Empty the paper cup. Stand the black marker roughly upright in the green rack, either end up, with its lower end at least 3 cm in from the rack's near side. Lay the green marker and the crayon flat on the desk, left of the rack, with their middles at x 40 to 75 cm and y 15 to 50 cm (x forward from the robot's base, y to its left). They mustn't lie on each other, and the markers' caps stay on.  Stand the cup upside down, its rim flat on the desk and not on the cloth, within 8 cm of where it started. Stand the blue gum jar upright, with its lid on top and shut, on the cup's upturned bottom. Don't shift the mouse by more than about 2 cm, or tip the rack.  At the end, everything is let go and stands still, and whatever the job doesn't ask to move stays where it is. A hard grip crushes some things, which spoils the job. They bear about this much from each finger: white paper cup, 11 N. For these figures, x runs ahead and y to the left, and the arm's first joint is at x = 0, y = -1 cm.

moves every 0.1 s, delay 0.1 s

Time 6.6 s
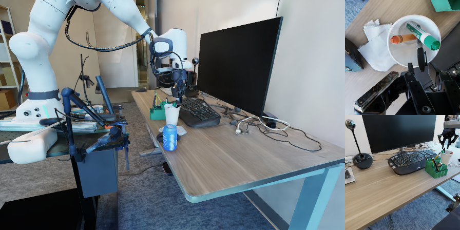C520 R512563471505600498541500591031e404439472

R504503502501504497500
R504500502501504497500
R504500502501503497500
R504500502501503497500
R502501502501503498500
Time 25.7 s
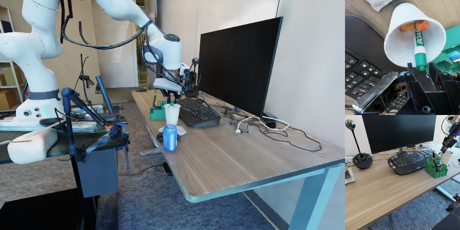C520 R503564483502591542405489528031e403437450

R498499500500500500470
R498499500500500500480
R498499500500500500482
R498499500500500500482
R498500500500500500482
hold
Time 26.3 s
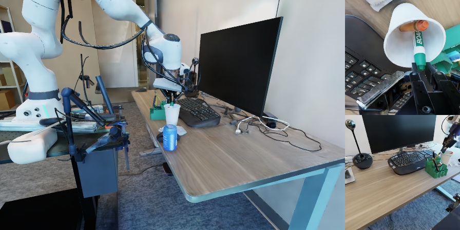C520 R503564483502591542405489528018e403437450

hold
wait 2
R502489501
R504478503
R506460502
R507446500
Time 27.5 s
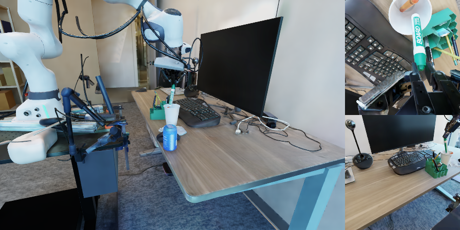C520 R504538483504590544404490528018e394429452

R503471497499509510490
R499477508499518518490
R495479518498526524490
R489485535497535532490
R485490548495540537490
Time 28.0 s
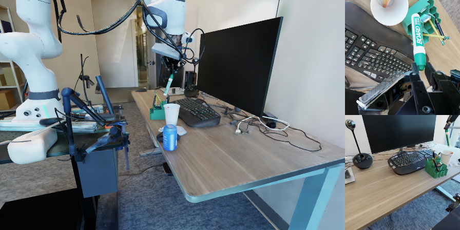C520 R502527487496589546415473544018e391427454

R480500560493543540490
R478508568492543541490
R478519571490542540490
R478527573490541539490
R480534572489539538490
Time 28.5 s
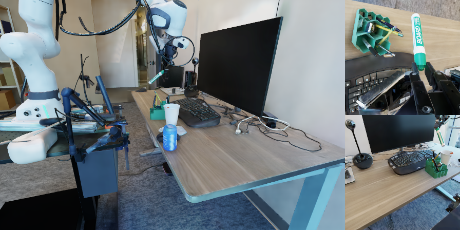C520 R491525510479586547461448576018e392428459

R480538571488538537490
R482544568486536537490
R483548567485535537490
R486554563484533536490
R488558560484532535490
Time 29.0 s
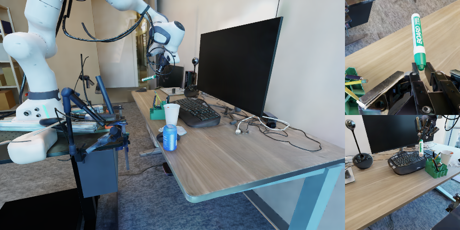C520 R478537538463579549523457587018e399434468

R492559551484528531490
R496559544485524527490
R502554533488519521490
R505550526490515516490
R508547520492511511490
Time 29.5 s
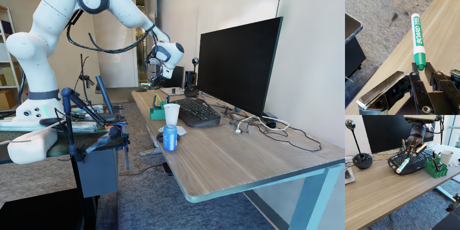C520 R469555557451571550561487578018e409446477

R509546517493509508490
R509552516495507505490
R508559515496505503490
R508557512497504501490
R509553510497503501490
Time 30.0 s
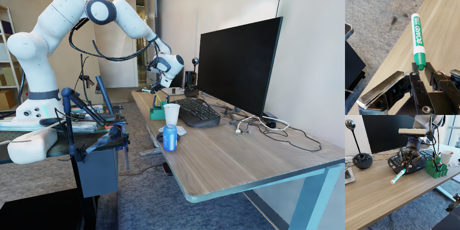C520 R467571563448568551568498573018e415456482

R510546507497502500490
R511541506
R511537504
R511535503
R510528502
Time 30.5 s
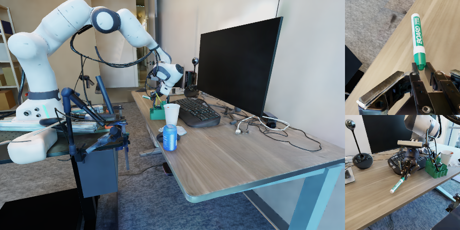C520 R466582564447568551570500572018e418464484

R510522502
R509517502
R509515502
R508514501498500499524
R508515501498500499524
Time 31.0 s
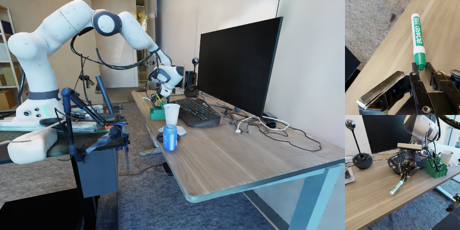C520 R467585565448568551570499572018e419466485

R506514501498500499524
R504511501499500500515
R503507500499501500507
R502502499
R501499499
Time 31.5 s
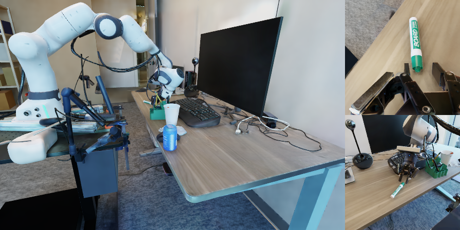C520 R469589565448569551570500572042e420470486

R500497499
R499497499
R498497499
R498497499
R498497499
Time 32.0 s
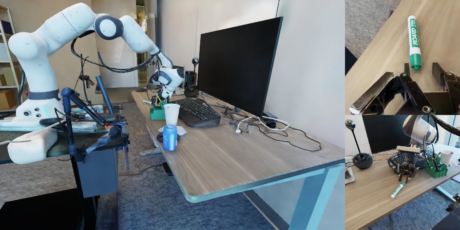C520 R469590565449569551570500571042e420471486

R498497499
R498497499
R498498499
R497498499
R497499498
R497499498
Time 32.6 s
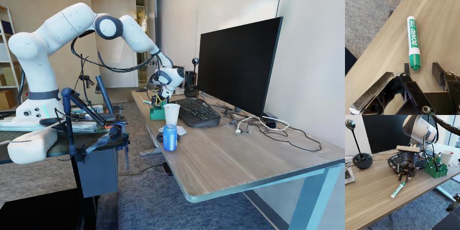C520 R470589565449569551570500571042e420470486

R497500498
R498500499
hold
hold
hold
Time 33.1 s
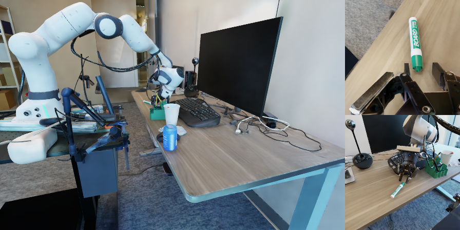C520 R469589565448569551570500571042e419469486

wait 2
R501487499
R500474499
R502457494496502500500
R502443489493504500500
R505434472485508500500
R507429456479512500500
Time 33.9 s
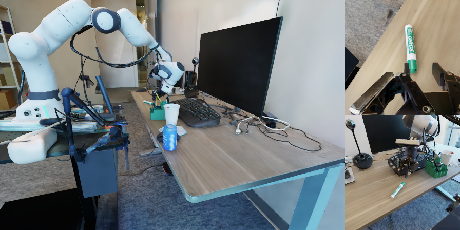C520 R471579565452572550573501569042e416462485

R510435437474516499479
R512441426472519498479
R514453418473520498482
R514463415474520498492
R516473414476520497500
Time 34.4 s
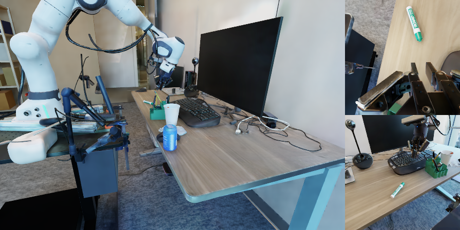C520 R480557541465587534586516548021e405443481

R517479414478520497500
R520484416479520495500
R523488417479520493500
R525493418479522491500
R526496419480523490500
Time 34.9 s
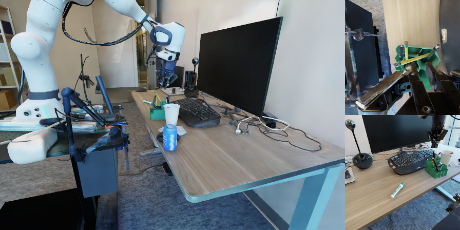C520 R489550506478596515596519519021e398434476

R525501424480523488500
R524505429481523487500
R520510443483521488500
R517514454486518489500
R513514469490512492500
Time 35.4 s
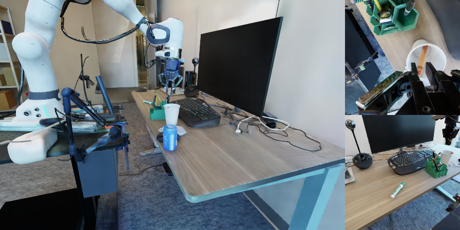C520 R498551477494600495599505486021e396432474

R512514479493508494500
R510510490496504497500
R510507496497502498500
R509504500
R509502501
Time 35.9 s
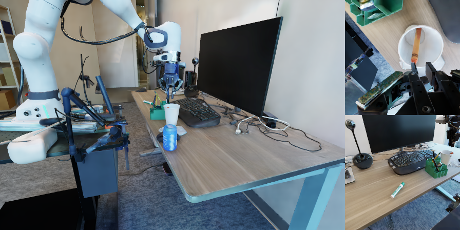C520 R499555469498599489597499477021e396432474

R509501501
R508501501
R508501501
R507501501
R507501500
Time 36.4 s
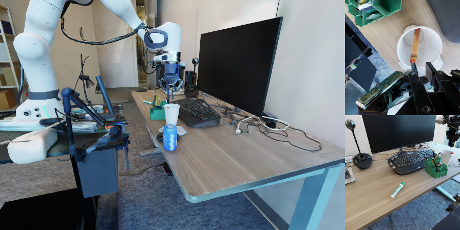C520 R500555470499599488597498477021e396432475

R505500499
R503500499
hold
hold
R498499500
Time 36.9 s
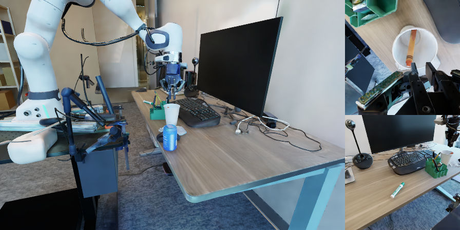C520 R502556470500599487597497477021e398434476

R498499500
R498499500
R498499500
R498499500
R498499500
R498499500
R498499500
R498499500
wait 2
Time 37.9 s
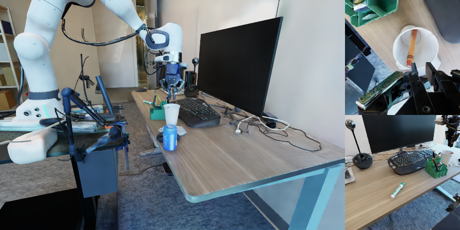C520 R502556469499599487597498477021e398434476

hold
R499503502500506500500
R499507504500513500500
R499513506501522500500
R500519508501528500500
R501525508500527500500
R503528506500523500500
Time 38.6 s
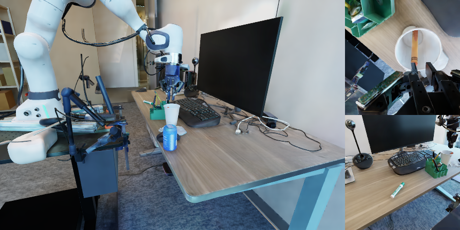C520 R500557470497599488592498460021e398434476

R503530504499515500500
R504531502499509500500
R505532500499505499500
R506532499500503498500
R507531499500502497500
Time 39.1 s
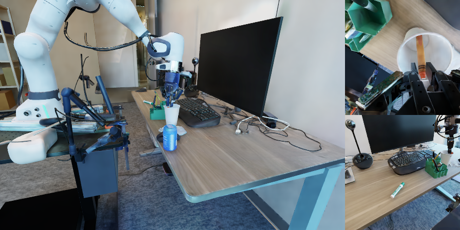C520 R498567471492599489583500444021e402439478

R507528499500501497500
R508521499
R508514500
R508509501501500497500
R508506502501500497500
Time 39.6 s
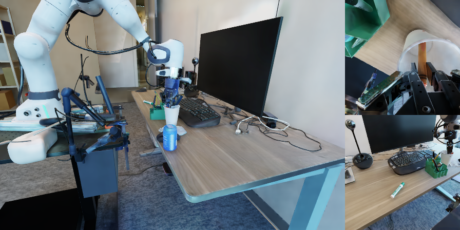C520 R498574470492599488582500443021e405442480

R508506502501500497500
R507506501
R504505500
R502503500
hold
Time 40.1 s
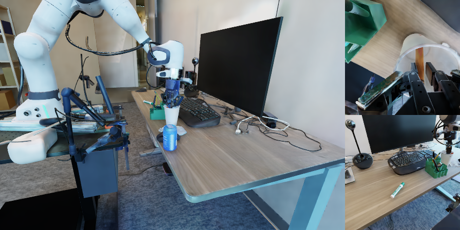C520 R500575470494599489582498442021e406443480

hold
hold
hold
hold
hold
R499499500500501500479
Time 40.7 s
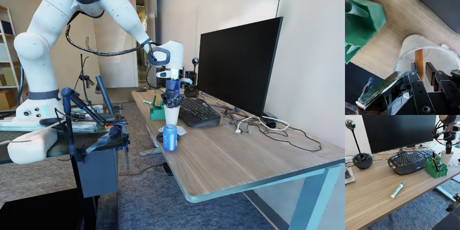C520 R500575470495599489582498443021e406443481

R499499500500501500479
R499499500500501500482
R499499500500500500486
R499499500500500500486
R499500500500500500486
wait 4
R498488499
R497477498
R496464497
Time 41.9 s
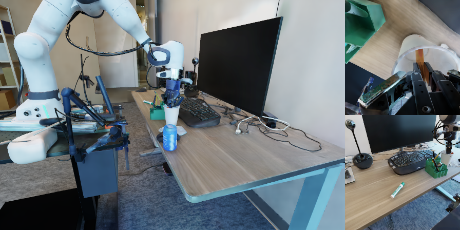C520 R501575470495599489582498443014e405443480

R493454496
R488442496
R485434494
R483431494
R482432494
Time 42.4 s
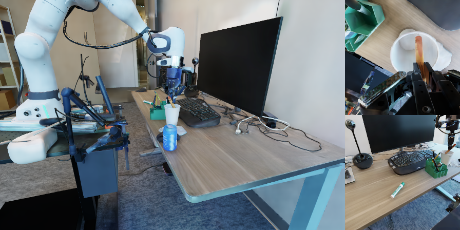C520 R502561469496599490582497442014e400437478

R482443497501500501490
R483453500503500500490
R482461511511500495490
R481464521518499491490
R477470544528497485490
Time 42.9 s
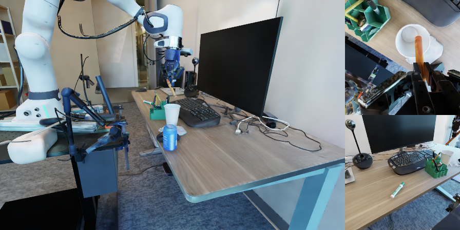C520 R500538470499600496582498442014e389427472

R473475562535496480490
R467487575535496479490
R463497580532497480490
R462508581526497483490
R464516579522497485490
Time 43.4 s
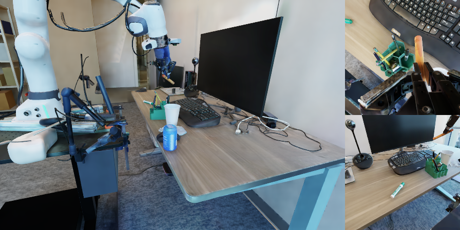C520 R494532495521590538584503446014e377420466

R467524577517498487490
R471529575514498489490
R475537571510498490490
R479544569508498491490
R483554564506498493490
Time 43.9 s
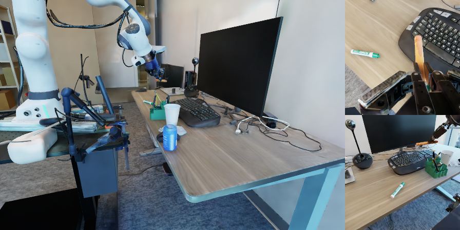C520 R483539523532574559586504449014e374420470

R487561561505499494490
R494569554503499495490
R498575549502499495490
R502575539501499497490
R505572529
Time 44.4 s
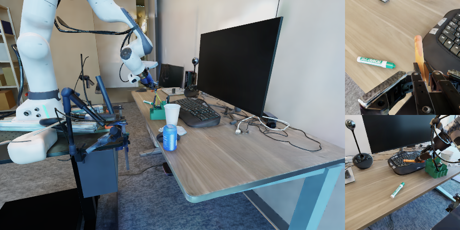C520 R473562546537566565587501450014e386429484

R508559520
R509547514
R509536511
R508530509
R507526507
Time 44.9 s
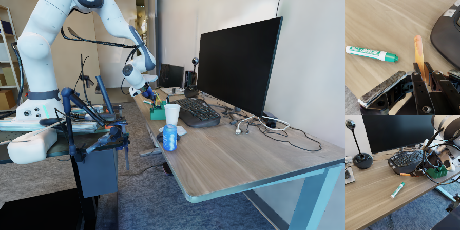C520 R473582551537566565587500450014e396440494

R506524506
R505518505
R505511504
R505506504
R505503504
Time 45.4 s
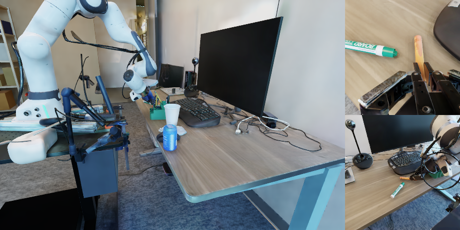C520 R474588552537567565587500450014e399445496

R504502504502499499528
R503503503502499499528
R503504502501500500528
R502504501500500500519
R501502501500500500510
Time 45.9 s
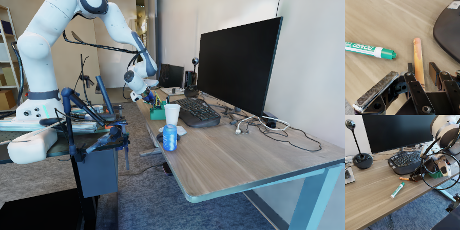C520 R475588553537565566587500451036e400445496

hold
hold
hold
hold
hold
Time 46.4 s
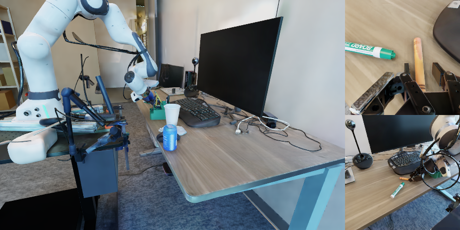C520 R475589553537565566587500451042e400445496

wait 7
R499488500
R499476500
R500459497
R498445492
R496431481500502501500
R495420471500503501500
R496420455501504501540
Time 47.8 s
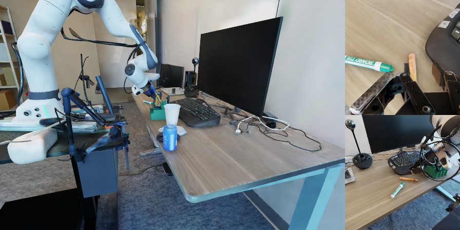C520 R478575553539564566587499450042e395439492

R497424441501505500540
R498436427502505500540
R498448418502505500535
R498461414502505501526
R499470414504504500517
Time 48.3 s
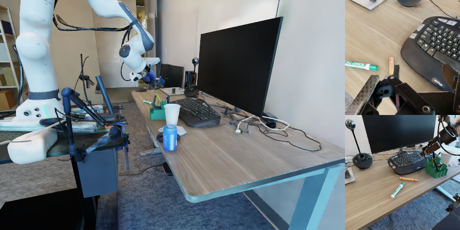C520 R482552531545562564583497444076e383425477

R499479416504503500508
R500486416504503500500
R501495417504503500500
R503501418504503500500
R504509420504503500500
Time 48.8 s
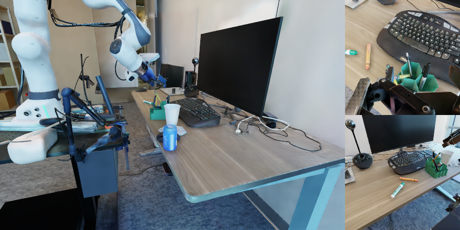C520 R486546498551559563579497439088e378421465

R505516421504503500500
R506529426503502499500
R507540431503502499500
R508547446502501499500
R509551458502501500500
